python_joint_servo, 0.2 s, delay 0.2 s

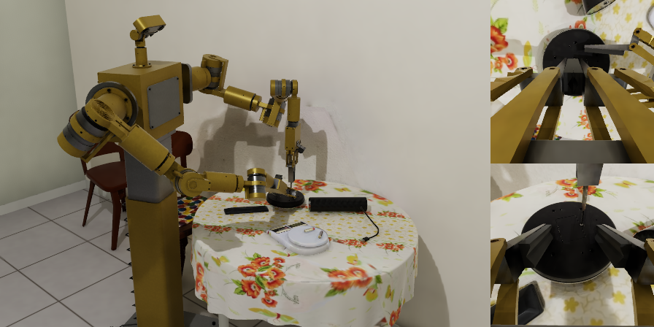R joints -45 99 61 -33 69 47 -74, 448 216 48, 6 83 -55, 100 -8 0, 61. L joints 14 73 -27 -78 -72 109 -69, 463 249 111, 1 -2 -100, -3 -100 2, 0. Camera 929 -1620 875, -32 88 -34, 94 34 0
right.servo_j([-0.790, 1.722, 1.057, -0.580, 1.209, 0.826, -1.300])
right.gripper.move(0.061)
left.servo_j([0.236, 1.281, -0.465, -1.367, -1.249, 1.898, -1.209])
left.gripper.move(0.000)

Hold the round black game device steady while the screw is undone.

right.servo_j([-0.780, 1.723, 1.046, -0.574, 1.192, 0.832, -1.275])
right.gripper.move(0.062)
left.servo_j([0.251, 1.295, -0.506, -1.363, -1.222, 1.925, -1.605])
